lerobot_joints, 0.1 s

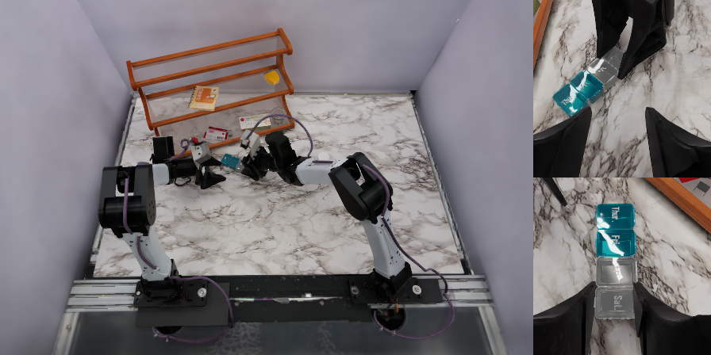R joints 39 128 78 20 -22 -14, 410 99 28, 38 79 -47, 90 -43 0, 39. L joints 4 107 50 6 71 49, 371 180 68, 27 -93 -26, -96 -28 0, 57. Camera -155 47 962, 49 -2 -87, -1 -100 1
{"right_j1.pos": 38.8, "right_j2.pos": 128.5, "right_j3.pos": 78.4, "right_j4.pos": 19.7, "right_j5.pos": -21.8, "right_j6.pos": -13.6, "right_grip.pos": 42, "left_j1.pos": 3.8, "left_j2.pos": 106.6, "left_j3.pos": 50.4, "left_j4.pos": 5.6, "left_j5.pos": 71.0, "left_j6.pos": 49.4, "left_grip.pos": 62}

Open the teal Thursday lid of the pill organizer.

{"right_j1.pos": 35.8, "right_j2.pos": 129.4, "right_j3.pos": 81.8, "right_j4.pos": 11.9, "right_j5.pos": -33.6, "right_j6.pos": -23.3, "right_grip.pos": 28, "left_j1.pos": 3.8, "left_j2.pos": 106.6, "left_j3.pos": 50.4, "left_j4.pos": 5.6, "left_j5.pos": 71.0, "left_j6.pos": 49.4, "left_grip.pos": 62}
